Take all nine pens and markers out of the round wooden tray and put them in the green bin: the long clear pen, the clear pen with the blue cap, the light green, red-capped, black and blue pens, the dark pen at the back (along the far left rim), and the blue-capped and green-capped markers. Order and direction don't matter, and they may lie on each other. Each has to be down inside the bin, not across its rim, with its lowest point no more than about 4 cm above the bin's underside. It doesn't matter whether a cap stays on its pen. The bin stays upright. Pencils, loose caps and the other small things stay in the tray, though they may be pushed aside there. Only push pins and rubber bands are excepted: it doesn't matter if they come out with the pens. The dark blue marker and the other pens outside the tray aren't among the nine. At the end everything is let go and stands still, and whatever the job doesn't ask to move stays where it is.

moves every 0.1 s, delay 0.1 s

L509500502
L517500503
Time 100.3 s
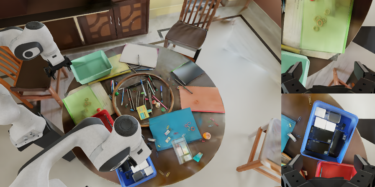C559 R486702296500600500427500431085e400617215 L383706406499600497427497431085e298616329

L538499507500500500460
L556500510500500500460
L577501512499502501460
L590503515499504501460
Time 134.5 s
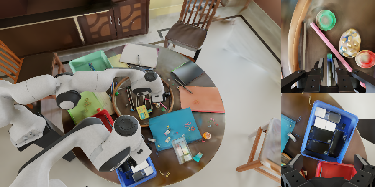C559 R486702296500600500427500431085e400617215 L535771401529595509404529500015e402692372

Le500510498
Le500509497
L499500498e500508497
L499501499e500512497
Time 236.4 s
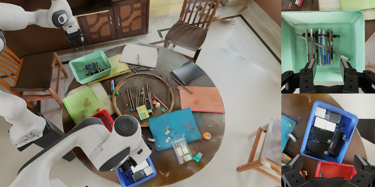C559 R486702296500600500427500431085e400617215 L391724476513597481411503454040e336618387

L494495495497498502500
L494495495497499502500
L495495496
L496495498
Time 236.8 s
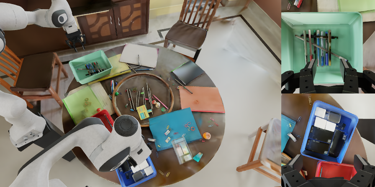C559 R486702296500600500427500431085e400617215 L390724475512597479411501453040e336618387

L498497499
L498498499
hold
hold
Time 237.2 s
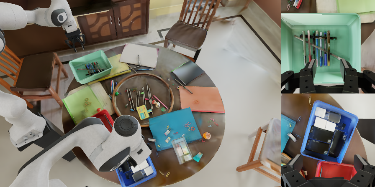C559 R486702296500600500427500431085e400617215 L390723474512597478412500453040e336618386

hold
hold
hold
hold
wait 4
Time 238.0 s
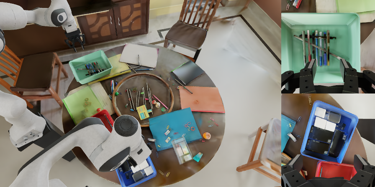C559 R486702296500600500427500431085e400617215 L390722474511597478412500453040e336618386

hold
hold
hold
hold
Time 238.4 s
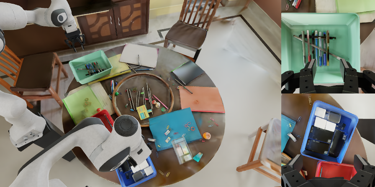C559 R486702296500600500427500431085e400617215 L389723474511597478412500453040e336618386

hold
hold
hold
hold
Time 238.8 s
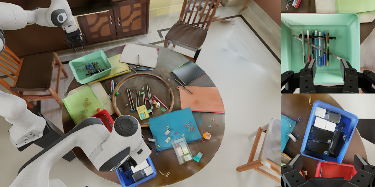C559 R486702296500600500427500431085e400617215 L389723474511597478412500453040e336618386

done
